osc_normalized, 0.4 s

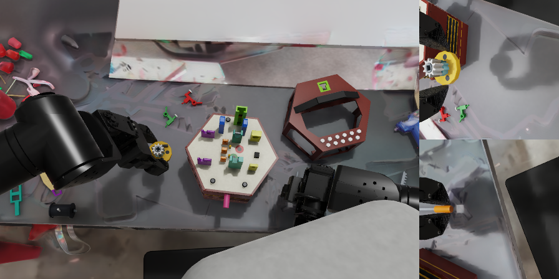R 284 -162 13, 11 -4 -99, 34 94 0, 11. L 382 160 130, 13 -31 -94, 91 40 -1, 55. Camera 151 56 914, 31 -2 -95, -5 -100 0

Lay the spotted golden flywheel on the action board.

[0.000, 0.000, 0.000, 0.000, 0.000, 0.000, 1.00, 0.037, -0.194, 0.091, -0.006, -0.003, -0.363, 0.71]
